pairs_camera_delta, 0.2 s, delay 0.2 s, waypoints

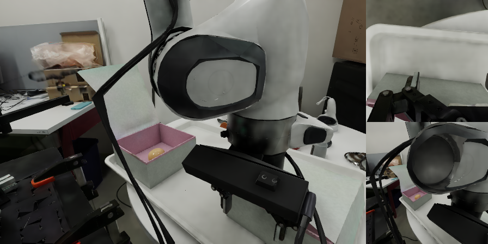R 118 178 352, 6 92 39, -76 -21 62, 82. Camera 390, -6 -92 -39

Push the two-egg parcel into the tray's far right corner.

position x=+16 y=+19 z=+1 rotation rx=+0.3 ry=+4.5 rz=+1.9 grip=+1
